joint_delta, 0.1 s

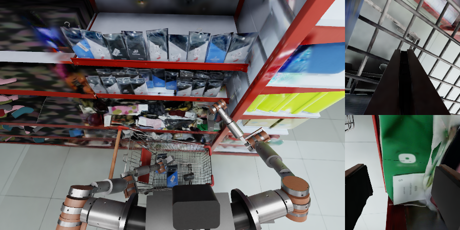R joints -45 75 61 -70 23 105 -54, 546 -264 394, 8 -15 -99, 99 -8 9, 50. L joints -101 -104 146 -29 -1 25 -94, 338 64 31, 15 -32 -93, 39 -85 36, 0. Camera 25 55 1538, 48 -2 -88, -4 -100 0

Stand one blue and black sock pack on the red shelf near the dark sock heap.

R500500500500500500500499 L509500499496518496486500
